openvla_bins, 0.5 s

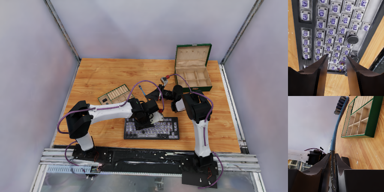R 23 -1 996, -97 -23 12, 7 21 97, 8. L -21 176 923, 21 47 86, 18 85 -50, 31. Camera 954, -3 -51 -86

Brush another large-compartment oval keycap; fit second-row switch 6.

128 128 128 128 128 128 0 100 112 139 128 93 67 91
